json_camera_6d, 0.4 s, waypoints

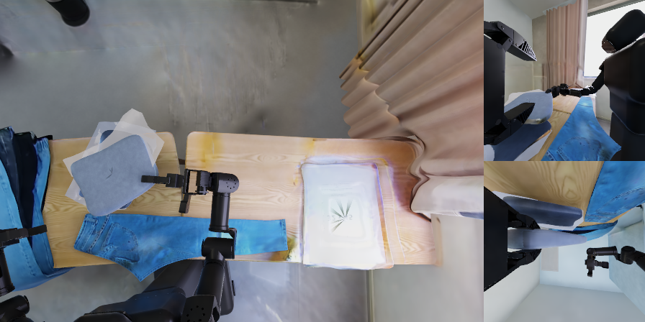R -388 74 1026, -100 -6 6, -5 -13 -99, 36. L -676 228 857, 96 -25 13, -10 14 98, 94. Camera 1196, 0 -12 -99
{"right": {"position": [-0.388, 0.074, 1.026], "rotation": [-0.067, 0.990, -0.122, -0.051, -0.126, -0.991], "gripper": 0.036}, "left": {"position": [-0.676, 0.228, 0.857], "rotation": [0.262, 0.958, -0.114, -0.101, 0.145, 0.984], "gripper": 0.094}}

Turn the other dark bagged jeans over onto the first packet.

{"right": {"position": [-0.422, 0.052, 1.066], "rotation": [-0.140, 0.983, -0.118, -0.046, -0.125, -0.991], "gripper": 0.000}, "left": {"position": [-0.676, 0.228, 0.857], "rotation": [0.264, 0.958, -0.112, -0.100, 0.143, 0.985], "gripper": 0.094}}
